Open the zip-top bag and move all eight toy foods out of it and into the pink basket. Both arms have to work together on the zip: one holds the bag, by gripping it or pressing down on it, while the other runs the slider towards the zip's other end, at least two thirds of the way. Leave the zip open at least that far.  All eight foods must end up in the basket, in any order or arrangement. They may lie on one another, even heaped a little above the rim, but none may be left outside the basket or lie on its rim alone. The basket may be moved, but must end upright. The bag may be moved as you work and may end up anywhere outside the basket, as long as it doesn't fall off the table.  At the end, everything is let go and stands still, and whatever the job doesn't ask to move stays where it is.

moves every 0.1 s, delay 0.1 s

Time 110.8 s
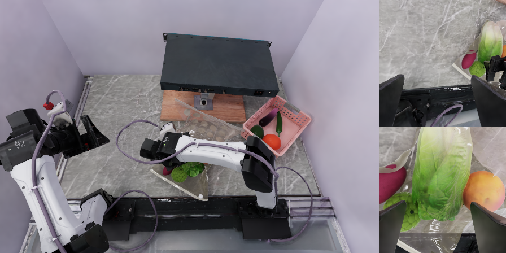C560 R501691325515582555586462534086 L427652322526572565589456513088

R500497504
R502500501
R502501499
R501501498
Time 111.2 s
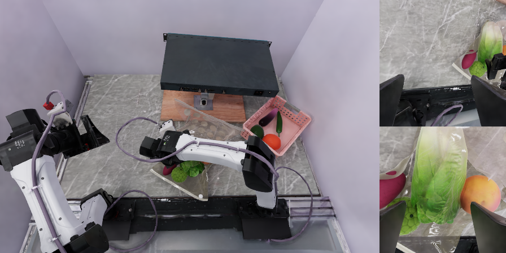C560 R501689327515581557587462532086 L427652322526572565589456513088

R501501498
R501501498
R501501498
R501501498
R501501498
R501501498
R501501498
R503510504499502499500
R504518510500504500500
R505525514500504500500
R504529517500504500500
R502529516
R500527516
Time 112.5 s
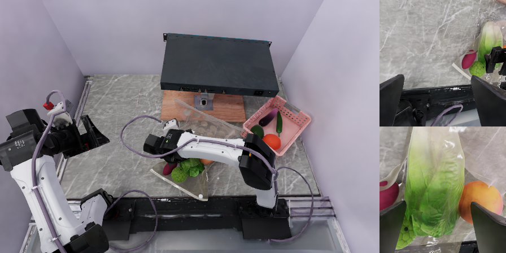C560 R503694331517581556588462528086 L427652322526572565589456513088

R500525514
R499524514
R500519510
R501515506499499498500
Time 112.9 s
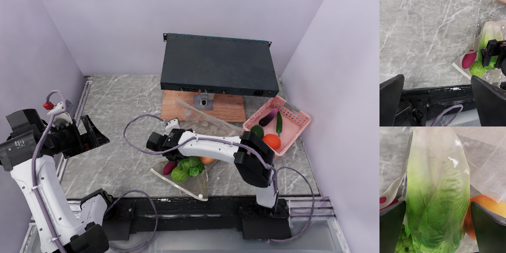C560 R503699334516581557589463526086 L427652322526572565589456513088

R502511502498499497500
R501509501498499497500
R501509500498499498500
R501509500
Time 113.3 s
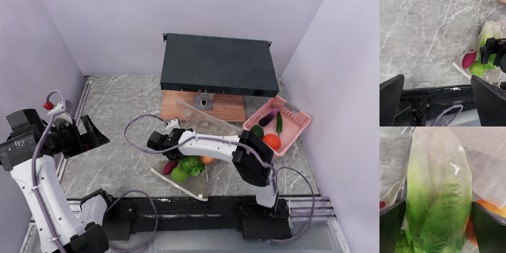C560 R504701336516581557589463527086 L427652322526572565589456513088

R500508500
R500507500
R500506499
R499505498
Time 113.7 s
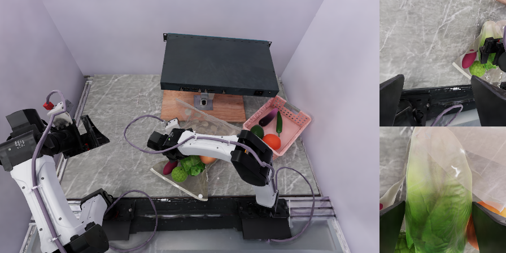C560 R504702336517581557588462528087 L427652322526572565589456513088

R499504498
R499503498
R498503497
R498502497
R498502497
R498502497
R498502497
R498501498
R498501498
R498501498
R498501498
R498501499
hold
hold
R499501499
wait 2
R498500499
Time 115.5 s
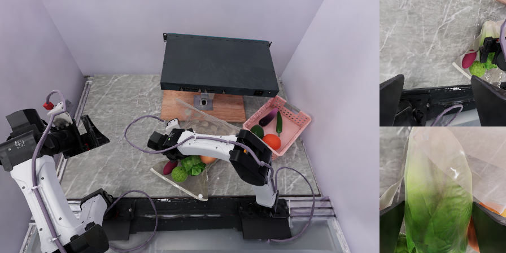C560 R505703336518580557588461527087 L427652322526572565589456513088

R498500499
R498500499500500500460
R499500500500500500460
R499500500500500500460
R498500500500500500460
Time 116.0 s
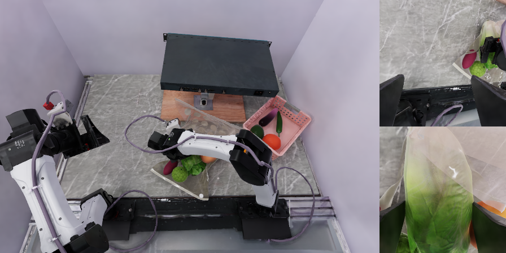C560 R505703336518581556588461527082 L427652322526572565589456513088

R499499502501499500460
R499499501501499500460
R499499501501499500460
R502497493500499499490
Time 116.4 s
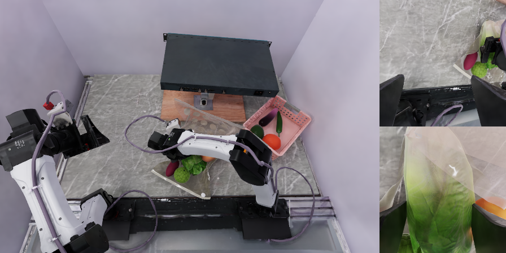C560 R505703336518581556588462527079 L427652322526572565589456513088

R504496485499499499490
R506492476497500498490
R508488468494500497490
R509482462491499496490
R511477459488499495490
R512469460487499494490
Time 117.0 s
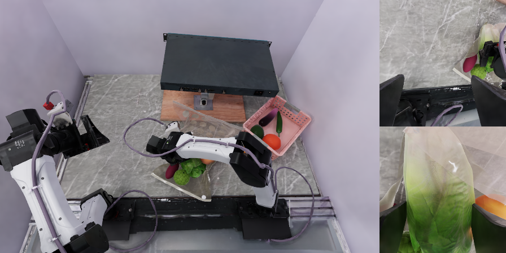C560 R504703331518582555589462527079 L427652322526572565589456513088

R514460465489500494490
R515449474493500493490
R516441483498500493490
R519435490502499494490
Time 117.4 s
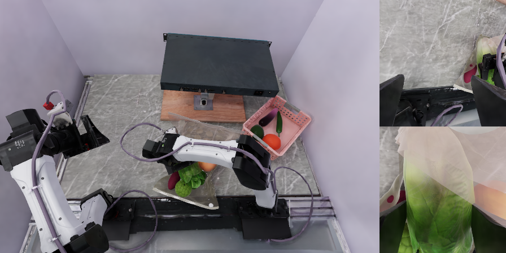C560 R502698320518589541588467533079 L427652322526572565589456513088

R523432493504499493490
R525437496506498493490
R525439498507499495490
R524451501507498495490
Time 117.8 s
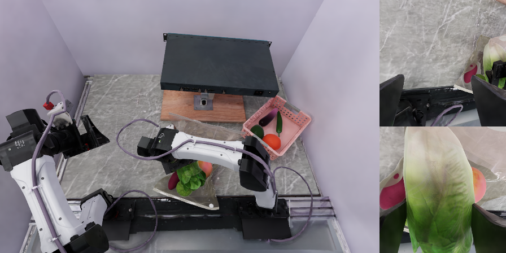C560 R502687316520590538588467534079 L427652322526572565589456513088

R524459503507498495490
R521465506507498496490
R518467506508498497490
R517468507508498498490
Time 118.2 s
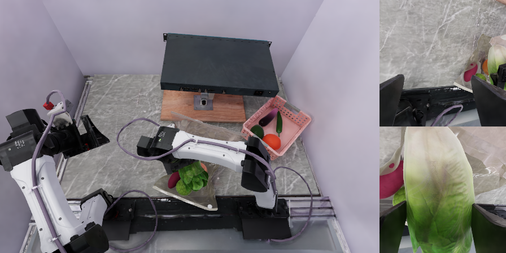C560 R503684315522590537587465534079 L427652322526572565589456513088

R516468507508498499490
R515470508508498499490
R513476508508498498490
R510487508506498496490
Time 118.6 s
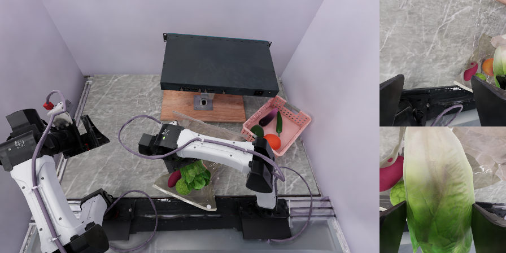C560 R505678315520590539588466533079 L427652322526572565589456513088

R507498506504499495490
R504504504502499495490
R501505503501499497490
R499506501
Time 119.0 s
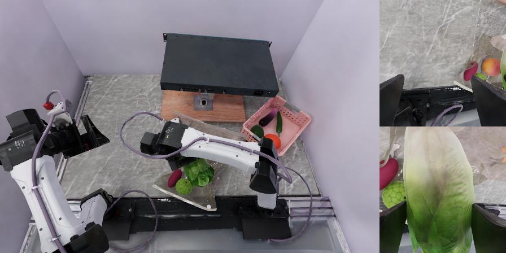C560 R508675316521587544587463532079 L427652322526572565589456513088

R498506500
R498506500
R498506499
R499505500
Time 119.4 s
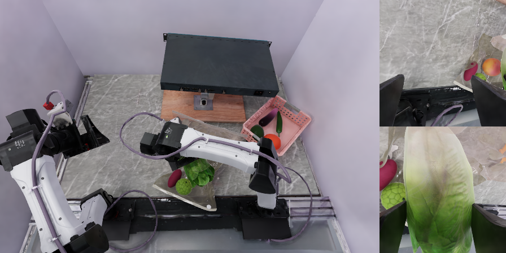C560 R508675317522587544586461532079 L427652322526572565589456513088

R499503499
R499502499
hold
hold
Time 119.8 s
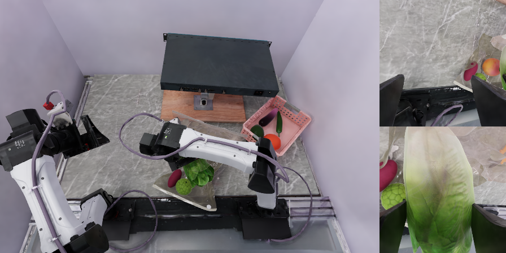C560 R507676317522587544586461532079 L427652322526572565589456513088

hold
hold
hold
hold
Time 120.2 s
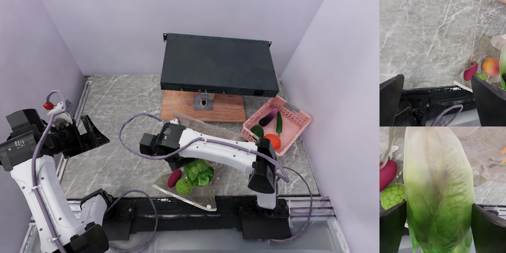C560 R507676317523587544586461533079 L427652322526572565589456513088

hold
R504496495499497500490
R508492491499493500490
R513489489499487500490
R515483488500483502490
R517478489500479504490
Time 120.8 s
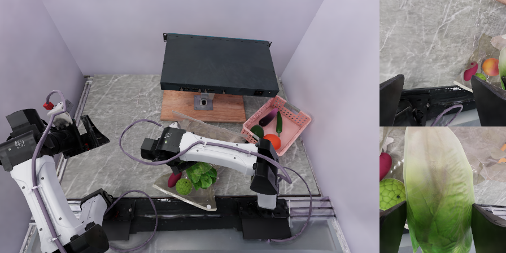C560 R510677314523587544582458539079 L427652322526572565589456513088

R518478490500476504490
R523479490500471503490
R527480489500467502490
R533478488500463501490
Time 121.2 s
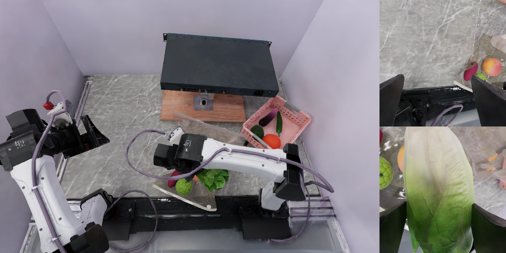C560 R518672310511587547571459558079 L427652322526572565589456513088

R536476488499461501490
R546475489498461501490
R554475489497461501490
R564475492496467501490
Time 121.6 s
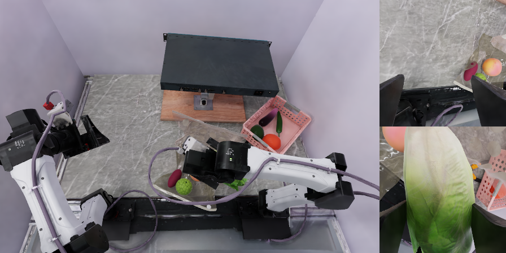C560 R532666306494587548547460579079 L427652322526572565589456513088

R571475495495474500490
R568481501494485499490
R563487503492493497490
R548493503492498497490
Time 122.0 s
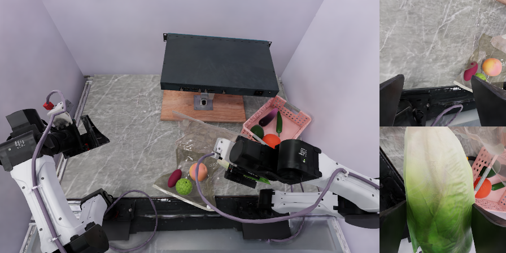C560 R554657306480587544533463587079 L427652322526572565589456513088

R536494502492499499490
R524492503493500503490
R519490505495501506490
R516488507497503508490
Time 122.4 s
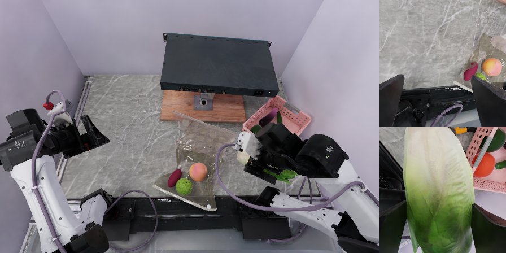C560 R568657308487591539538468587079 L427652322526572565589456513088

R514489508498503508490
R515489511498505509490
R515489515499508509490
R519490521499513510490
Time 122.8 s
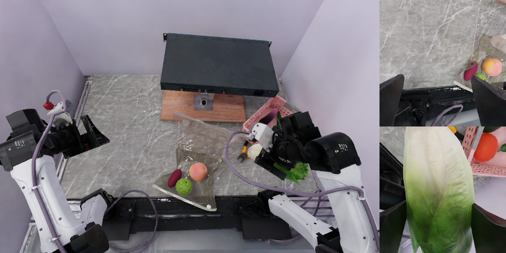C560 R578656309491593536553474581079 L427652322526572565589456513088

R521491526500516510490
R525491530502522511490
R526492534504525510490
R526492539507529509490
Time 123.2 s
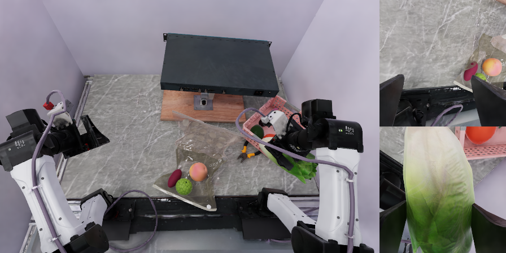C560 R586656313494594532570481569079 L427652322526572565589456513088

R526492543509531508490
R526493546510535507490
R527493547511538506490
R528495549511540504490
